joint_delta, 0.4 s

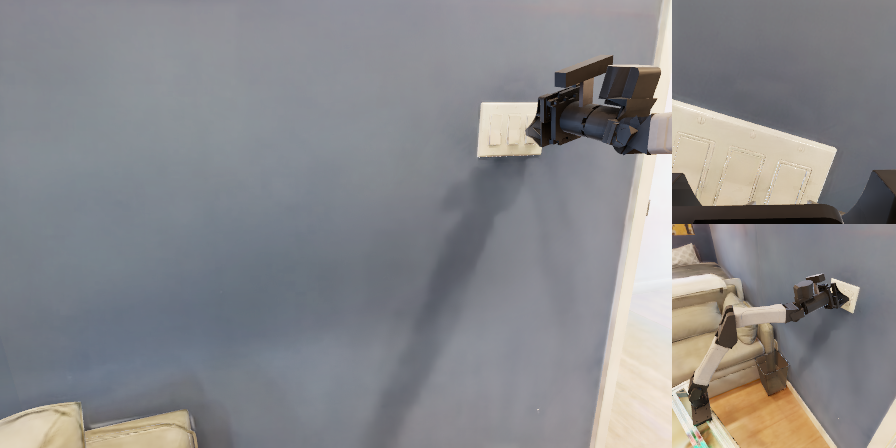R joints -9 127 123 16 -9 -16, 668 -92 394, 98 0 21, -7 -95 30, 43. Camera -17 517 403, 95 -21 -24, -23 -97 -3

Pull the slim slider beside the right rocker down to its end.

R500503508483499497499
